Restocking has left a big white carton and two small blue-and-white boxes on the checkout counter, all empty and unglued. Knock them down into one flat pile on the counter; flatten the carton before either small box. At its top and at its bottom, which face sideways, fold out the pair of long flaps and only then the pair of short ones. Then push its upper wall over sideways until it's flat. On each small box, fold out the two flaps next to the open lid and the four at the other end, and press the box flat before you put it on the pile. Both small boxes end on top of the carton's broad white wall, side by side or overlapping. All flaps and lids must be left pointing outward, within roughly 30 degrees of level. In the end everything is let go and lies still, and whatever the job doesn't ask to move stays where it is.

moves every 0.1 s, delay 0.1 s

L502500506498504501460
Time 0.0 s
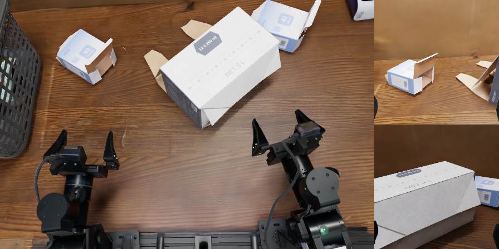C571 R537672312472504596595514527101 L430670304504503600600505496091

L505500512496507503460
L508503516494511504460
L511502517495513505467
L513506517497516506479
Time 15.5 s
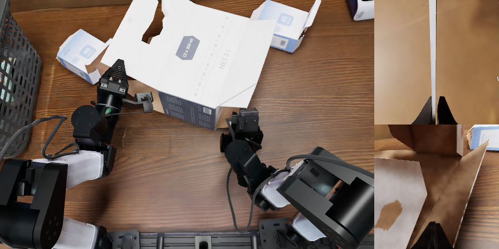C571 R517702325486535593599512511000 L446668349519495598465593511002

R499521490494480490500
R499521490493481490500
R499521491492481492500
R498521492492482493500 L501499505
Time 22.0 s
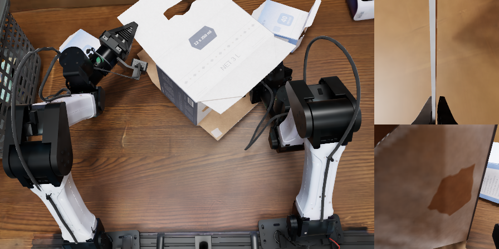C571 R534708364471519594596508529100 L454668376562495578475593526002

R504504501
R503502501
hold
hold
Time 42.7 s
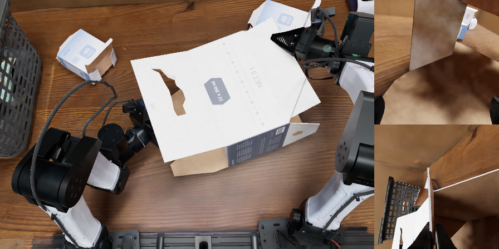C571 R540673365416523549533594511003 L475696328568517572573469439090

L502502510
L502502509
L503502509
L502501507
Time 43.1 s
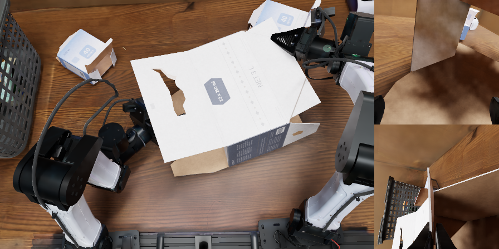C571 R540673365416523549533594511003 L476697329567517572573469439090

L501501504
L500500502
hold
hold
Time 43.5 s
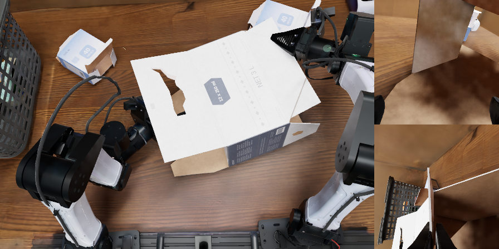C571 R540673365416523549533594511003 L476697330567517572573468440090

hold
L510504511501501500500
L519508522503502501500
L521510523503502501500
L521512524503502502500
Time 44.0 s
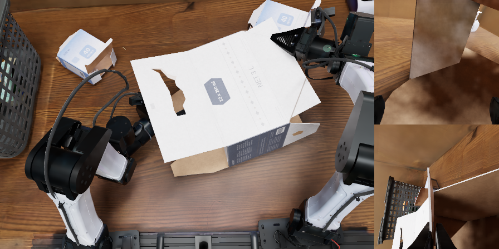C571 R540673365416523549533594511003 L482700336569515571572469437090

L522514525502502503500
L520515524502502503500
L520512522502501502500
L519510520503501501500
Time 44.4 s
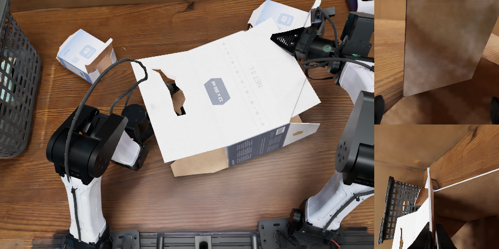C571 R540673365416523549532594511003 L488703344570514570570471435090

L514507515
L512505513502500500500
L511502512503499499500
L511501512503499499500
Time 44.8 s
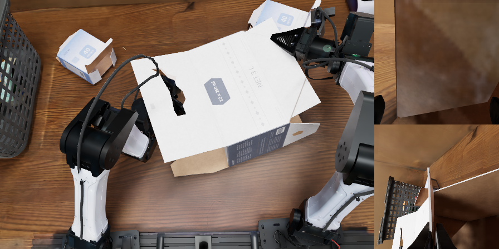C571 R540673365416523549532594511003 L494703350571510570570472434090

L509501509502499499500
L505500507
L504501506501499499500
L503502507
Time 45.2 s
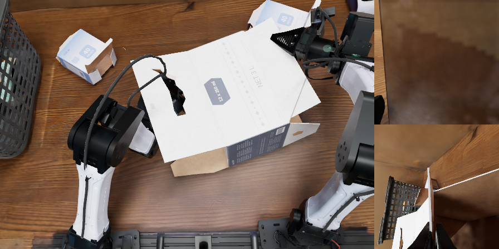C571 R540673365416523549532594511003 L496703352570507571570473433090

L504503508501500499500
L504502508
L504503507501500499500
L502502504
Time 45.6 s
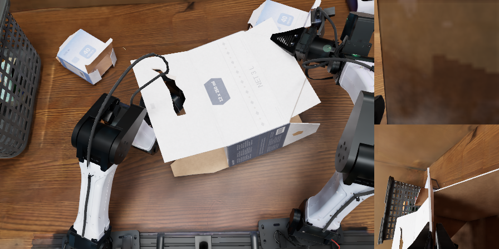C571 R540673365416523549532594511003 L497703355570505571569474433090

L501502502
L500502500
hold
L500502500
L500502500
hold
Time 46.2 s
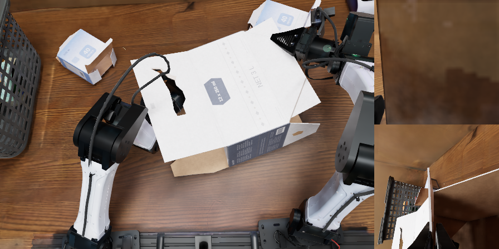C571 R540673365416523549532594511003 L498704355570505571569473433090

hold
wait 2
L497503505499501500500
L493506511
L483502500497501501500
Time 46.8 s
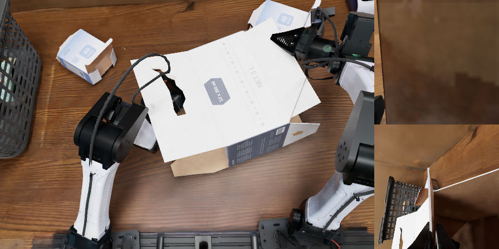C571 R540673365416523549532594511003 L498704357571504571569474433090

L471500486495501503500
L461496482494501503500
L456486486497500502500
L458481500503505499500
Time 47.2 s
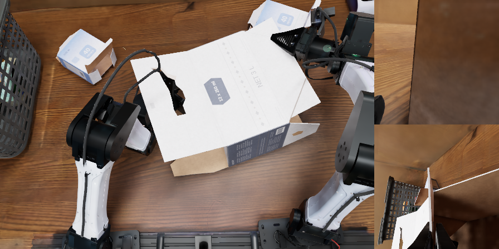C571 R540673365416523549533594511003 L489706353570510570570470435090

L461482510506510498500
L464489516506513497500
L468494519506514497500
L471506517501508498500
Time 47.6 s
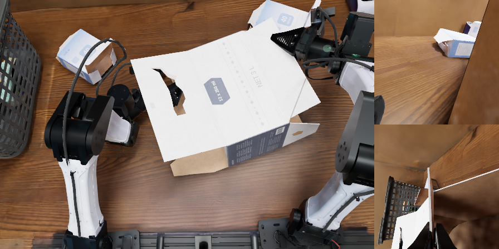C571 R540673365416523549533594511003 L475701361575503567565472429090

L471510516498500499500
L476502497499501504500
L478494479501504508500
L481487466504507511500
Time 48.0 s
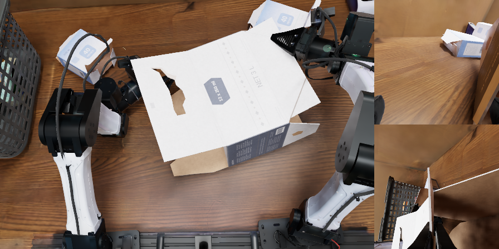C571 R540673365416523549533594511003 L468706363575507565564470429090

L494479458509512511500
L506479454512515510500
L514487450511517509500
L515492447509517508500
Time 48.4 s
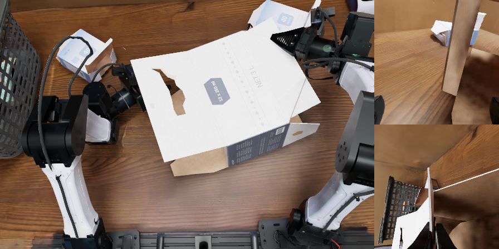C571 R540673365416523549532594511003 L467701351581510558558480421090

L516492447510517507500
L516490448510517507500
L518491448511518506500
L520490447513520505500
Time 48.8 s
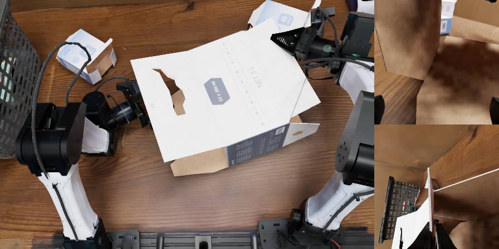C571 R540673365416523549532594511003 L472701336589512544546489412090

L516491456512517504500
L517498456510518502500
L518504455509520500500
L515505461507517499500
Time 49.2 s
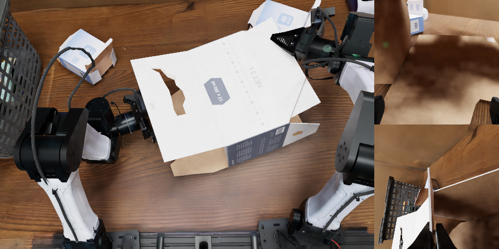C571 R540673365416523549532594511003 L477700327594510532533498406090

L516508458506519499500
L517508454505520499500
L521504454510523498500
L522501458513524497500
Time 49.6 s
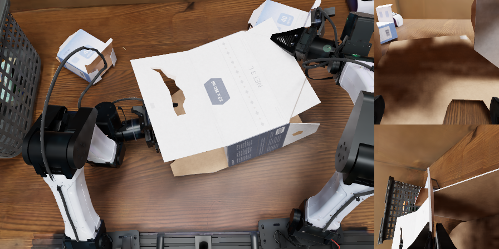C571 R540673365416523549532594511003 L483701318599507516515506401090

L523503458511525498500
L523504458510525498500
L530500469512517498500
L536495480514510498500
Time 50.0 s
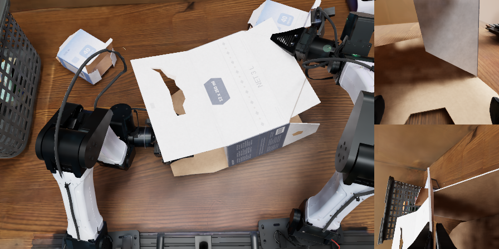C571 R540673365416523549532594511003 L492703307600505493493515401090

L534499488506504500500
L531503494
L528503499498497502500
L520503500497497502500
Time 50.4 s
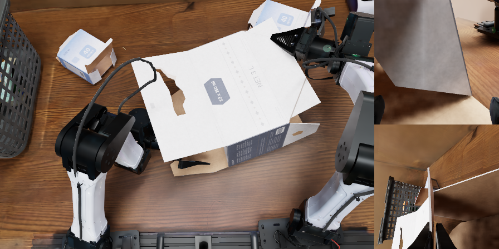C571 R540673365416523549532594511003 L504703303599505488487522403090

L517504501497497503500
L515504501497498503500
L516505500497498503500
L513504499497499502500
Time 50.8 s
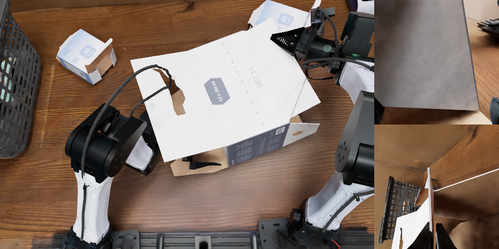C571 R540673365416523549532594511003 L510704303599507489488521403090

L508504500497499502500
L506503499497499502500
L506502497498499501500
L507501496
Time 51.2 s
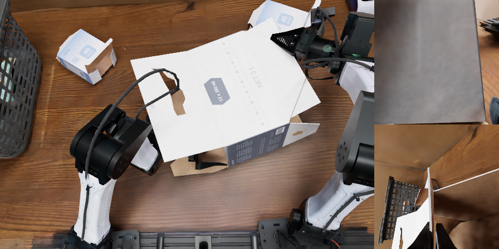C571 R540673365416523549532594511003 L513704302599508490488520403090

L507500496500499500500
L507499497
L504499498
L502500499
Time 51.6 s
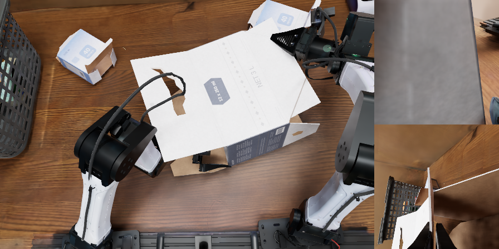C571 R540673365416523549532594511003 L515704301599508490489521403090

hold
hold
hold
hold
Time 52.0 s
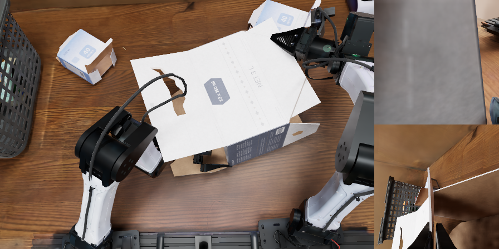C571 R540673365416523549532594511003 L515704302599508491489520403090

L498497490
L497494481499501501500
L484495479497501503500
L473493479497502503500
R501502502 L467486477500503500500
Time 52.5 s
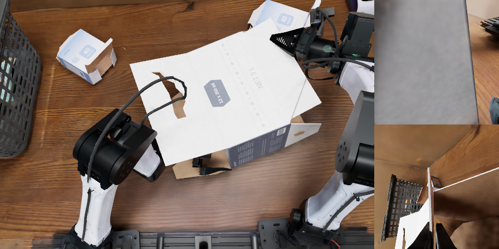C571 R540672364415522548531595511003 L512704298599511493491516402090

R502502503 L465481474504504498500
R502502502 L469484468504500500500
R502501502 L474488464504496503500
L479491461505494505500
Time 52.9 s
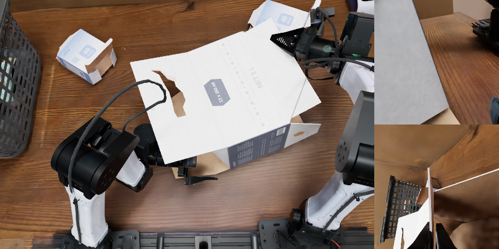C571 R540673364416523549532594511003 L503701290599513494492514401090

L483492463507491506500
L485490465506497502500
L484489469504503499500
L479490486500499501500
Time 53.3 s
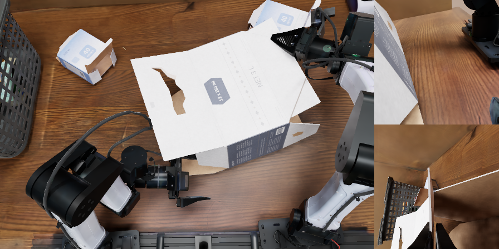C571 R540673365416524550533594510003 L498698280599516499496517402090

L477490494497495503500
L479490500499494503500
L481492499500494502500
L482496497500495503500
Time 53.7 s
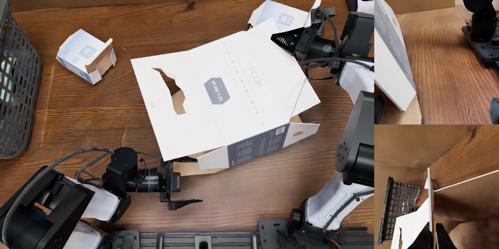C571 R540673365416524550533594511003 L493695280598520504502511401090

L483497496500496502500
L485497496501496502500
L486500495500497502500
L487500494500497502500
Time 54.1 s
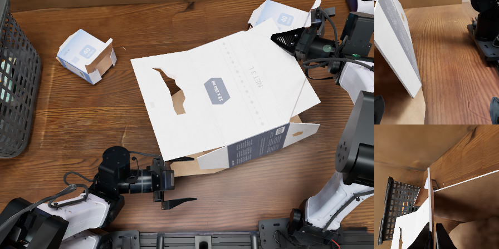C571 R540673365416524550533594511003 L489693280597523508506508401090

L487500495500497502500
L488501495501497501500
L491502496
L493505494
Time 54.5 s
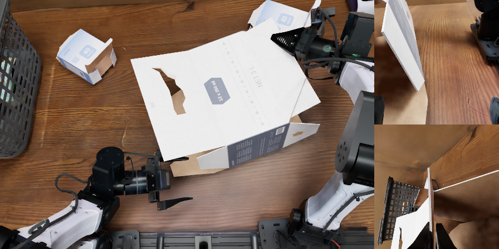C571 R540673365416524550533594511003 L487692280596524512510509401090

L494506493
L495506493
L495506493
L495506493
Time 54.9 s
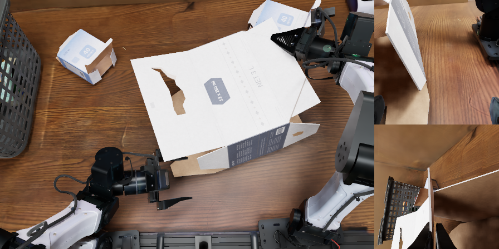C571 R540673365416523549533594511003 L486692280596525512510509401090

L496504495
L498502496
L499501497
L500500498
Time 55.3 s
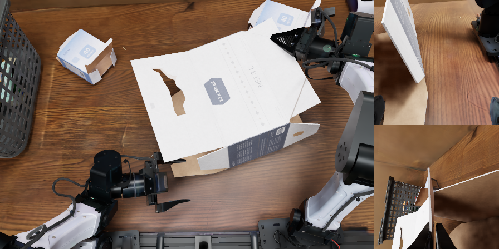C571 R540673365416523549532594511003 L485694279596525512510509401090

hold
hold
hold
hold
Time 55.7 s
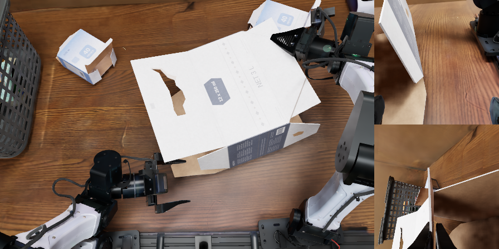C571 R540673365416523549532594511003 L486693279596525512510509401090

R499500498499499501498 L489492507499496502460
R498500496498499502498 L479484514499492504460
R497500495497498502498 L477469523506491502460
R489503493498493502498 L474464529510491503460
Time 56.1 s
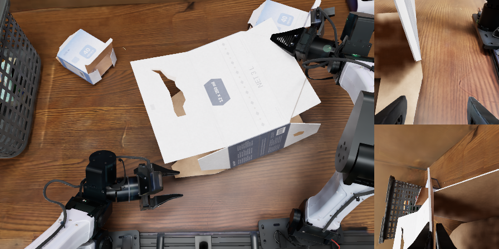C571 R540673364415523548531595509003 L478693280593532519520497402029

R481504491499489501498 L468471526507489505461
R480502494503488500498 L473476521508492505481
R475502493505486500498 L473473523509491508500
R472504492505484500498 L470471524506489510500
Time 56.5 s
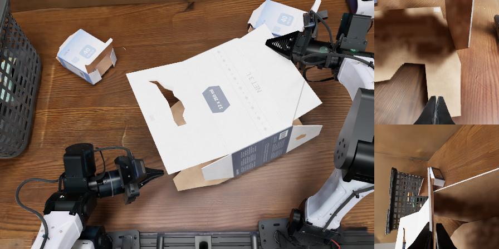C571 R535674361411523539528596508003 L469690284588539527532493406000

R477504494505487499498 L474473523507491510500
R483510498507491498498 L479467523507491511500
R490518500506496497498 L482462521504490512500
R493525500502498497498 L482458522503488512500
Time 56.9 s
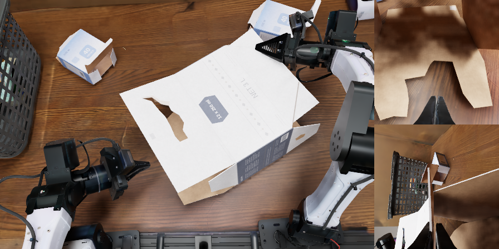C571 R530675360407521530526596514003 L462682288581546536542496409000

R489523512500500498498 L482457525499486512500
R486521523498500499498 L482458525494485512500
R486520523495501499498 L484464522494486510500
R485521525494501499498 L494468527495487509500
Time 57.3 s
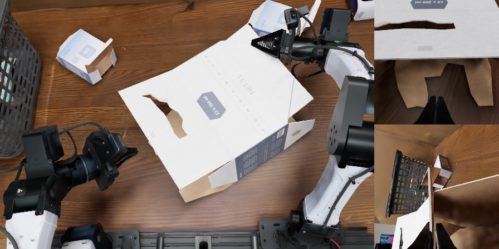C571 R527677366406517528523595519003 L457668294569557544554500416000

R485523526494502500498 L503470529496487509500
R486523526494503500498 L507469530497487508500
R487523524494503500498 L513473533497485507500
R488523523494503500498 L520479534496485506500
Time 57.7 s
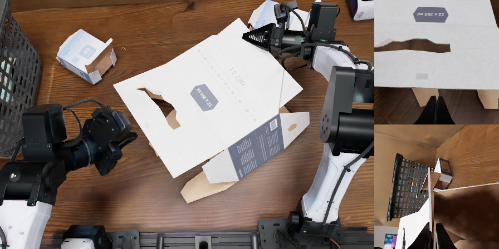C571 R522681372405515527520596518003 L462661301562565545558500419000

R487523525494503500498 L525481536496485505500
R491519520494504499498 L516484529497486503500
R495515513494504499498 L517484529497485504500
R498511508496504498498 L523482531497486505500
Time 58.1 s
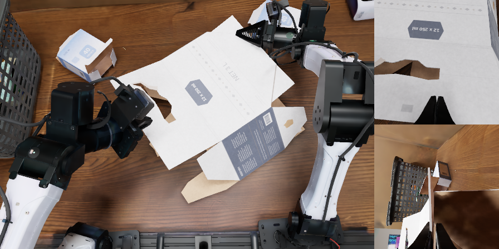C571 R520684376405514527518597515003 L469660307555570545564499423000

R499510507497504498498 L528482533496487506500
R499509507498503498498 L526487535496487505500
R498509506498503498498 L526490537498487504500
R498509505498503498498 L527491537499488504500
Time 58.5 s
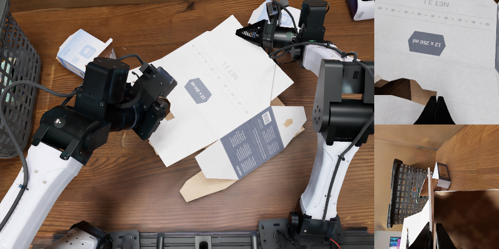C571 R520684377405515528519597513003 L480658318546577543570498429000

R499508504499502498498 L528494538501490503500
R500506502 L528495540502491501500
R500504501 L529497541503492500500
R501502500 L524494534504493499500
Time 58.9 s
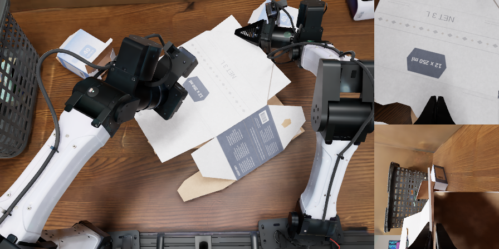C571 R519686378406516530521597512003 L488661328542580544574499432000

L523499533502493501500
L522502533500493502500
L519503529499494502500
L517504524499495502500
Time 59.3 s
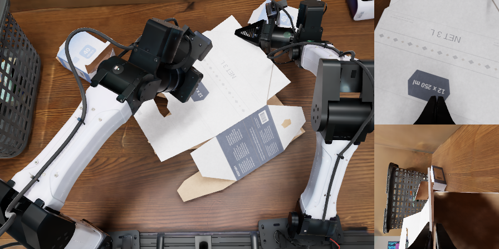C571 R519686379406517530521597512003 L493664335539582543576498435000

L518498523501495500500
L519495523503496500500
L517497519502496500500
L514498516502496501500
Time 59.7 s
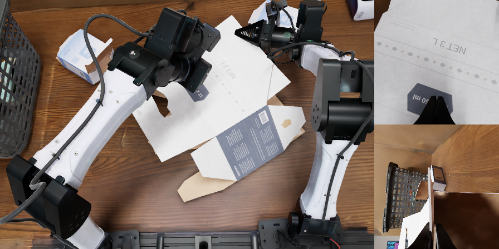C571 R519686379406517530521597512003 L497665340537583543577498436000

L513497514502496500500
L512496513502497500500
L512496513502497500500
L512497513502497500500
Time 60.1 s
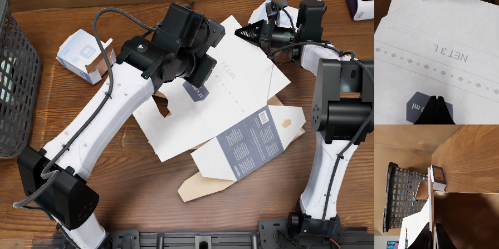C571 R519686378406517530521597512003 L499666343536583542578498437000

L512497513502497501500
L510497510502497501500
L509496509503497500500
L508495507503497500500
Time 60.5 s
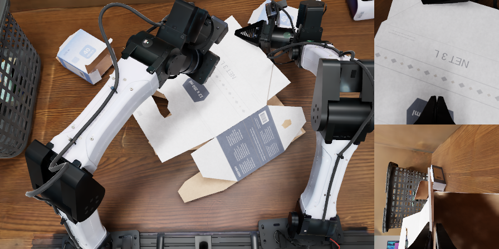C571 R519686378406517530521597512003 L500666344536583542578498437000

L508495507503498500500
L508495507503498500500
L508495507503498500500
L506496505
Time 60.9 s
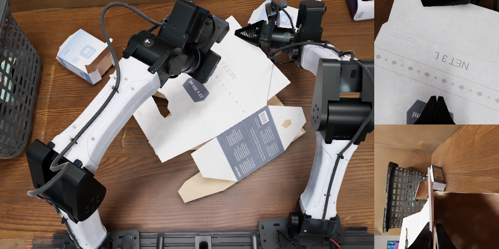C571 R519686378406517530521597512003 L501666345535583543578499438000

L503498504
L501499503
hold
hold
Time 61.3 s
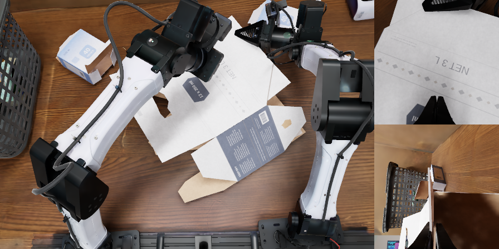C571 R519686378406517530521597512003 L502666346534583545579500439000

hold
hold
R502494498500500501540 L500514499498500501540
R505489496500500501540 L500529497496499502540
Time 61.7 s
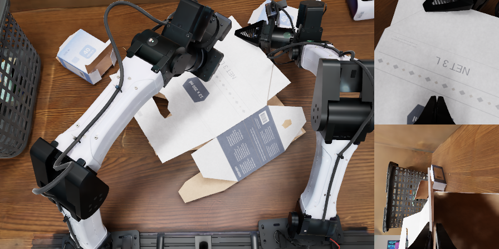C571 R519686378406516529521597512018 L502665347535582545579500439017

R507485495501500501531 L498545494493498504533
R507485496502500500509 L495547490492499506511
R519476496504501500500 L494549490491498506505
R530466496506501499500 L494547491492498506500
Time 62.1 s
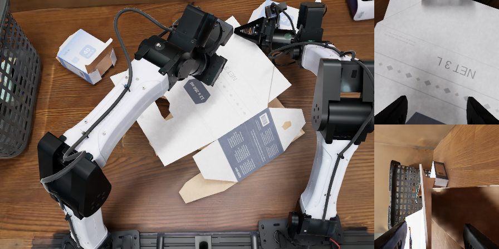C571 R522688375405517526518598501049 L503675347532584543580500440050

R534457498511501499500 L495545492492498505500
R539454501517501498500 L491551495492498504500
R540458499516500498500 L487554499493499503500
R531467500516499497500 L485546498493499503500
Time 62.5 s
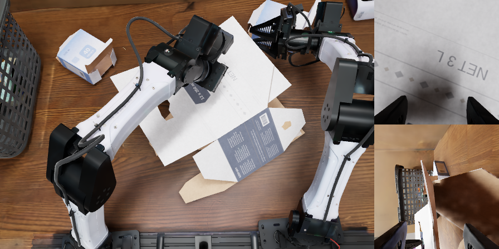C571 R534681374405516528515599493049 L503687347530586541581500441050

R519475504541496490500 L482547501493500503500
R507489504558492484500 L479547506494500502500
R502498501550493485500 L481545502494500502500
R501499501557492482500 L481551498493501503500
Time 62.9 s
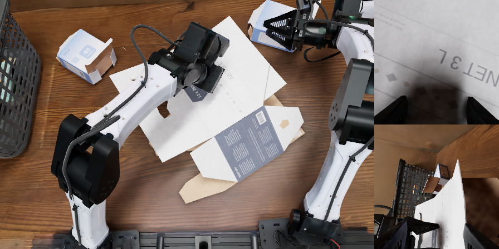C571 R537676374405515529525590535049 L500696352529586542583499444050

R501499502565491480500 L483553497494502503500
R501499502574489477500 L484556497494503503500
R501499502579489475500 L482558494493503503500
R505500498560499476500 L483557492493503503500
